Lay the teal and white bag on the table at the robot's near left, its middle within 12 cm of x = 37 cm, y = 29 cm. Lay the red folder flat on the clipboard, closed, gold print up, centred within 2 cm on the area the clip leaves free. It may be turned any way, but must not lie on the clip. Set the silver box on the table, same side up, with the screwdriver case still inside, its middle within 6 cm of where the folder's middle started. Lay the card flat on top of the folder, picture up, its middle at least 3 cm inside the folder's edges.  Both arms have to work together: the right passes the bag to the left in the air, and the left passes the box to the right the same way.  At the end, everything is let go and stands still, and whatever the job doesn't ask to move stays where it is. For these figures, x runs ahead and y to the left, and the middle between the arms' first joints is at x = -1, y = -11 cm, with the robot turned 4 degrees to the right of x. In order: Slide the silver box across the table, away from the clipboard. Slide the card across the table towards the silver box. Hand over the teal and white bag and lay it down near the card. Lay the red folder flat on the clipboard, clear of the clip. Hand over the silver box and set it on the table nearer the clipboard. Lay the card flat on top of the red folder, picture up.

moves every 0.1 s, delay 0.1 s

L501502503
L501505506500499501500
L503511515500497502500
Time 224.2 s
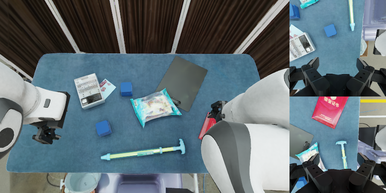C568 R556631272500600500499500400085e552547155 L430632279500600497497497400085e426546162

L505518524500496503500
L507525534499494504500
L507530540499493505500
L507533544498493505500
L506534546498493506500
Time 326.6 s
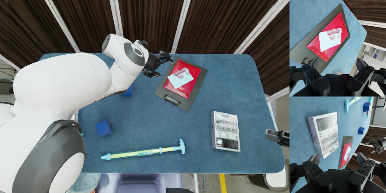C568 R629667277429558541442419513084e589552219 L528667355574566510560428535085e449566255

L496502484495499500500
L497502487495499500500
L497501488495499499500
L498499490496499499500
L498498493
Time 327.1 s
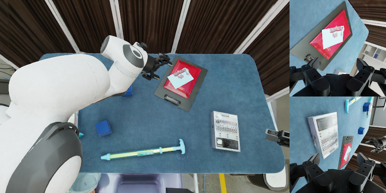C568 R629667277429558541442419513084e589552219 L527668351574567508560429537085e448565253

L498497497
L499498499
hold
hold
L501501502
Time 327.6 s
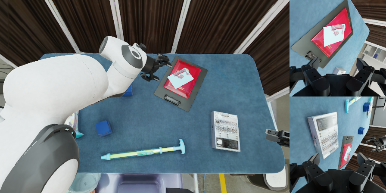C568 R629667277429558541442419513084e589552219 L526667350574567507560430539085e447563252

L502501502
L502501502
L502501502
L501501502
L501501501
L501501501
L501501501
L501501501
L501501501
L501501501
L501501501
L501501501
L501501502
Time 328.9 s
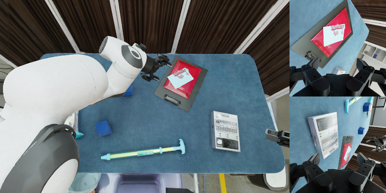C568 R629667277429558541442419513084e589552219 L526667350574566507559429539085e447563252

L501501502
L501501502
L501500502
L501500502
L501499502
L501499502
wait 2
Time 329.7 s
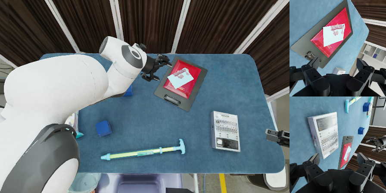C568 R629667277429558541442419513084e589552219 L526667350575566507559429539085e447564252

hold
hold
hold
hold
hold
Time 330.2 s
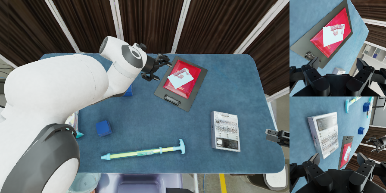C568 R629667277429558541442419513084e589552219 L526667350575566507559429539085e448564253

done
